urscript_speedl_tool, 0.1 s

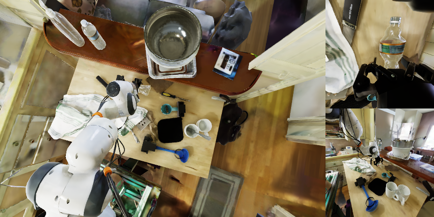R -155 959 236, 19 96 22, 32 -27 91, 87. Camera 989, 0 99 12, 100 0 0

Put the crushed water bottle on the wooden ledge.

speedl(in_tool([0.000, 0.000, 0.000, 0.00, 0.00, 0.00]), a=5)
rq_move(1)
